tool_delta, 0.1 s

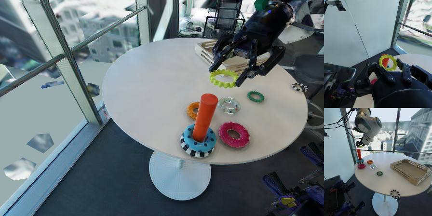R 142 203 301, -63 56 -55, -63 6 78, 66. Camera 438, 0 71 70, 100 0 0

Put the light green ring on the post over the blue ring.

R511498520500498496460
